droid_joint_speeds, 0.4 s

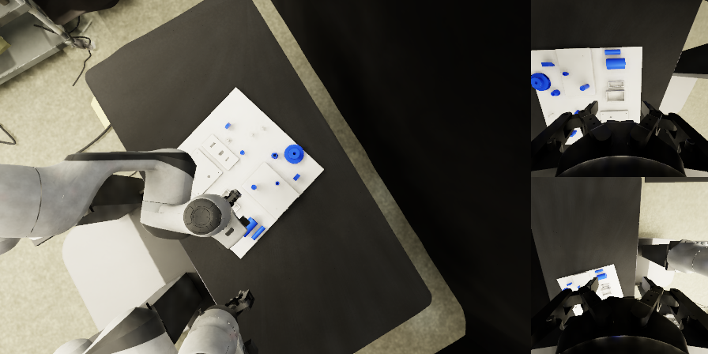R joints 1 -40 0 -153 1 113 45, 337 -241 315, 1 1 -100, -100 0 -1, 85. L joints -10 8 -25 -134 5 141 -6, 420 -45 144, -1 0 -100, -98 -22 1, 85. Camera 546 -74 1176, 3 4 -100, 85 -52 0

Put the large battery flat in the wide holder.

[0.00, 0.00, 0.00, 0.00, 0.00, 0.00, 0.00, 0.00, -0.14, 0.35, 0.03, 0.26, 0.21, 0.06, -0.31, 0.00]
